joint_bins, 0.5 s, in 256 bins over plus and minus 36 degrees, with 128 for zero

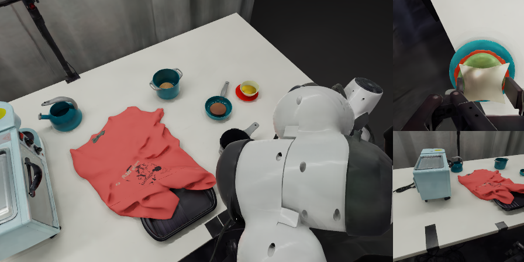R joints -26 43 -46 -108 36 125 35, 215 -544 58, -8 13 -99, 81 -57 -14, 56. Camera 209 11 871, 38 -34 -86, -66 -75 0

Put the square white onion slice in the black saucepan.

136 113 117 129 115 116 134 141
